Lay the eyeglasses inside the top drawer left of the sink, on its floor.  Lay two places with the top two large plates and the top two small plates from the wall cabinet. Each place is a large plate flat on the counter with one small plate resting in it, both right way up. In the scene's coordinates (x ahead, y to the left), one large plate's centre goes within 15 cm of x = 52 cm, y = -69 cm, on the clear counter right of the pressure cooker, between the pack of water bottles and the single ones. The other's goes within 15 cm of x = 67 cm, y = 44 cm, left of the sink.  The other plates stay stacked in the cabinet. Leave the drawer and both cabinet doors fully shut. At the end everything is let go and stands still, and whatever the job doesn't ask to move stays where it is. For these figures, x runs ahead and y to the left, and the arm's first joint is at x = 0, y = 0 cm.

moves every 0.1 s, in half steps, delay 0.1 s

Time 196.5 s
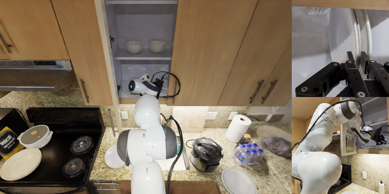C535 R531639488560543567472590467018e501602327

R495524493489502512508
R494522495489502512500
R493518496492502509500
R491516495492502506500
R490512493495502506500
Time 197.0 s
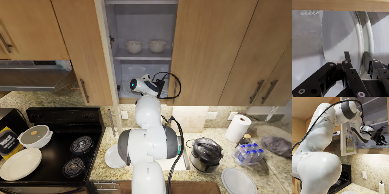C535 R531642487557549565468587463027e501602327

R487512491496502504500
R487510488496502504500
R485510486496504504500
R485510484496504504500
R485510481497504503500
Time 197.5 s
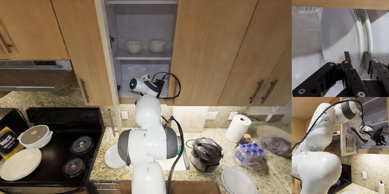C535 R530642487557550566468587462027e501602327

R488510481497504503500
R491508481497504503500
R491508481497504503500
R491508481497504503500
R491508481497504503500
R492506482
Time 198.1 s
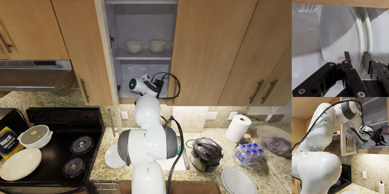C535 R529643487557550565468586462027e501602327

R494504483
R495504487
R497510492
R500512497
R500512500
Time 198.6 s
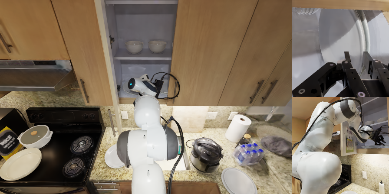C535 R529642484557551564466586462027e501601325

R500512503
R500508503
R500504506
R500502506
R500500506
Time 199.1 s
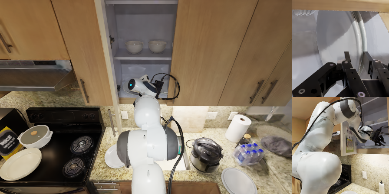C535 R529643484557552564466586461027e501601325

R500500506
R500500506
R500500506
R500500506
R500500506
R500498506
R500498506
R500496506
R500496506
R500498503
hold
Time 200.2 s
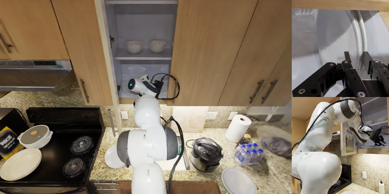C535 R528643484557552564466586462027e501601326

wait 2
R503500503
R506502505
R509502508
R510502509
R512500511
R512500511
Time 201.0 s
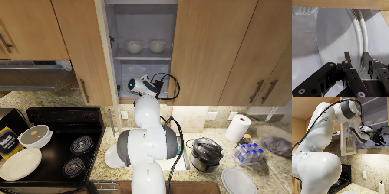C535 R529644485557551564465586462027e501602327

R510496509
R510494509
R510490509
R512486508
R512484508501498496500
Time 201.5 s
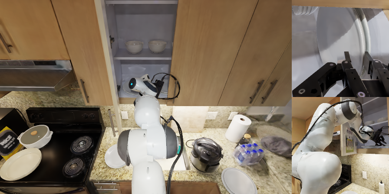C535 R530643486557552564465585462027e501603328

R513480507504498493500
R513478507507498490493
R514476508509498490493
R512472508511500488493
R510474507512500490500
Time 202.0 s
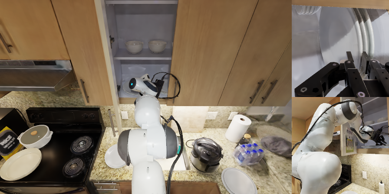C535 R531642487558550564467587463020e501603328

R506478505511500491500
R503482506508500494500
R503486503507498495500
R503486503506498497500
R503486503506498497500
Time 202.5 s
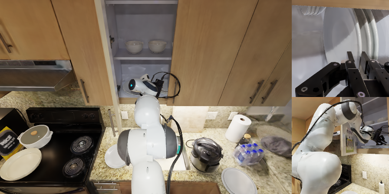C535 R531641487559547565469588465018e501603328

R504486501506500497500
R504488501506500497500
R503490500
R501494499
hold
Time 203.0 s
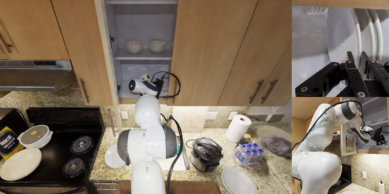C535 R531639488560544567471590467018e501603328

hold
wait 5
R509502508501500499500
R518504519504500496500
R525508529504500496500
R531512540504500496500
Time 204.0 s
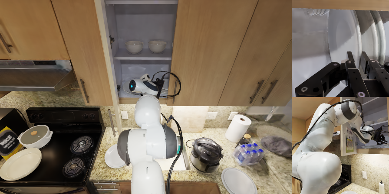C535 R533639488561542567472591468018e501603328

R533512547506500497500
R535512554506500497500
R533512550507500495500
R532514545505500494500
R526510537504500496500
